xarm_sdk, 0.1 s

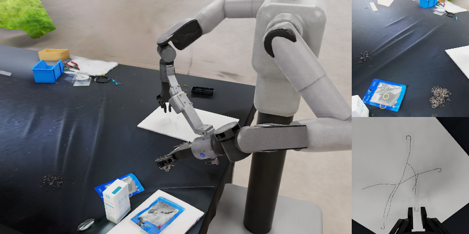R 433 -15 41, 1 0 -100, 81 59 1, 12. L 251 426 159, 74 -32 -59, -37 -93 3, 70. Camera -46 1151 758, 30 -80 -51, -94 -35 -1
right.set_servo_cartesian([432.6, -14.5, 40.7, 179.4, 0.1, 126.1])
right.set_gripper_position(150)
left.set_servo_cartesian([250.8, 425.9, 158.9, 177.3, -53.9, -19.7])
left.set_gripper_position(850)

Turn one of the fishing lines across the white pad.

right.set_servo_cartesian([433.1, -15.2, 31.4, 180.1, -0.2, 126.4])
right.set_gripper_position(142)
